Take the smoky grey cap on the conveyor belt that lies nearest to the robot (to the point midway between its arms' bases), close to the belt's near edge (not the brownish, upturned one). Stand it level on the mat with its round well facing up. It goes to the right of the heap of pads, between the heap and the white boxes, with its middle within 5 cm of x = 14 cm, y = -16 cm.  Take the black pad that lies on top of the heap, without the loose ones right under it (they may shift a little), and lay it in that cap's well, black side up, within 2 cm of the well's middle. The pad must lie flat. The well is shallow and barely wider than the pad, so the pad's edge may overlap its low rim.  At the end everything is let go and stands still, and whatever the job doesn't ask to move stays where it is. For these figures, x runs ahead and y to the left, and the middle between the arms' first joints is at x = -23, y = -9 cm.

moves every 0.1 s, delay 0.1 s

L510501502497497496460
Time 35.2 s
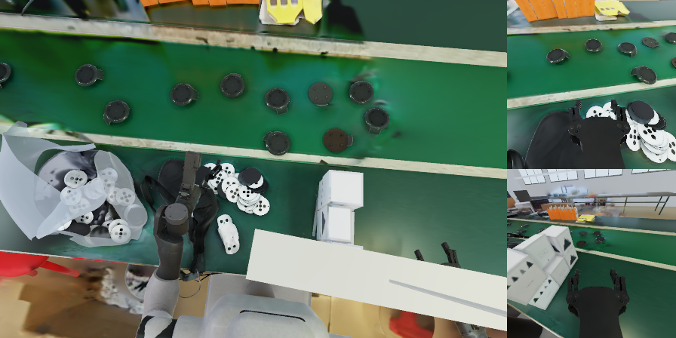C579 R618752246474529592596503526072e577757138 L459784316520559578597498476073e429775193

L520502504495494492460
L537502508492491485464
L546504509490488482483
L555503512488487479493e565497522
L558505512487486479500e548494524
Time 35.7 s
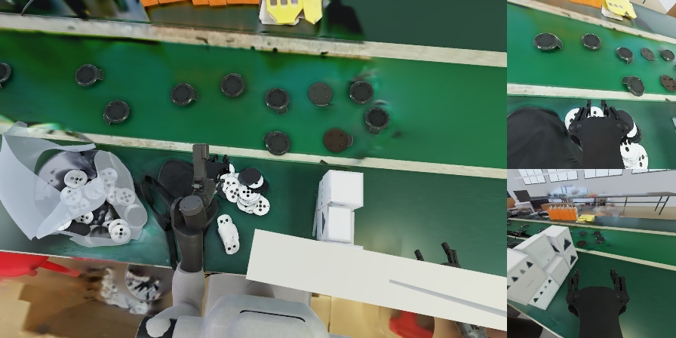C579 R618752246474529592596503526072e577757138 L473786318520565573597476494025e450778199

L557505512488487480500
L554507511489488482500
L546507510491490485500e502496522
L541507508492492488500e499496521
L529506506494494492500
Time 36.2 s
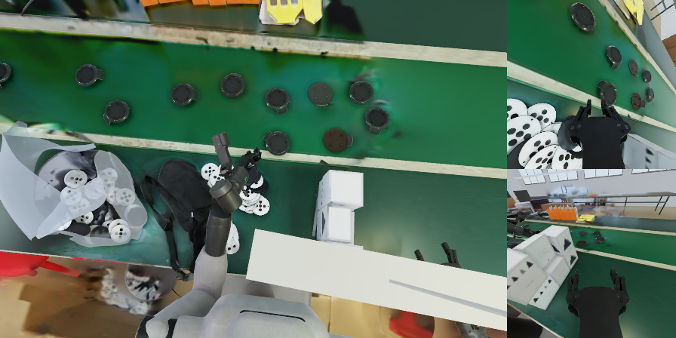C579 R618752246474529592596503526072e577757138 L500789324528571565580445526024e462775210

L523504505496496494500
L514502503498498496500e498499508
L506501501e496500505
hold
hold
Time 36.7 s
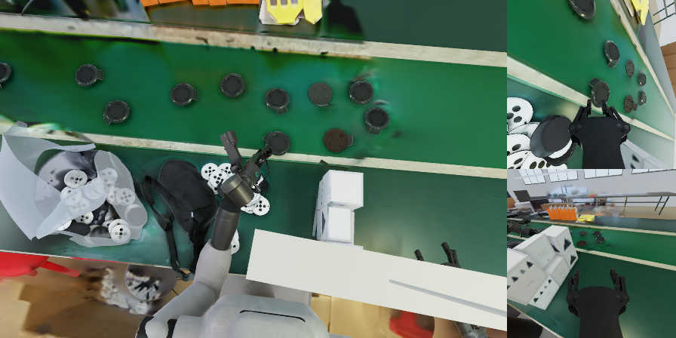C579 R618752246474529592596503526072e577757138 L506790326530571564575442530024e462774214

hold
L501510502
L503518505499500501500
L503520508e482500511
L504515510e478499515
L502511509
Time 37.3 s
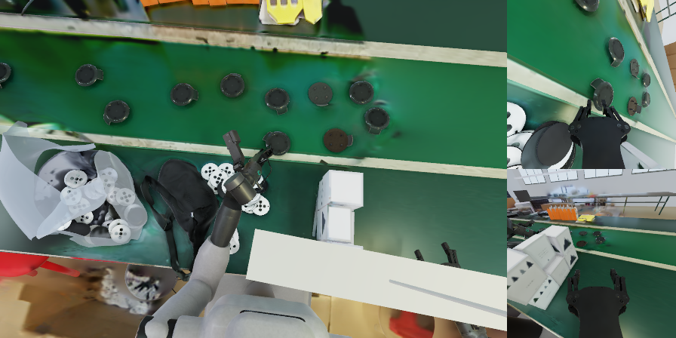C579 R618752246474529592596503526072e577757138 L508796328529572563575442531024e458774216

L504508506
L503505505e485498510
L501504504e480498512
L498502503501500501483
L500501500500500501484
